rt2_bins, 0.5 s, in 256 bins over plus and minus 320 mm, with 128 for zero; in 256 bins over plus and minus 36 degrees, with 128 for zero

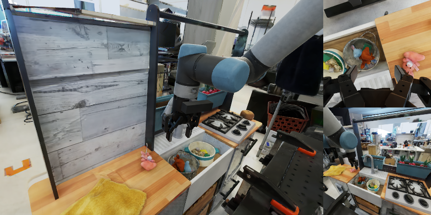R 631 91 117, 0 0 -100, 26 97 1, 68. Camera 327 458 429, 68 -61 -40, -64 -77 9

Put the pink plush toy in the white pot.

0 141 156 119 128 128 125 51
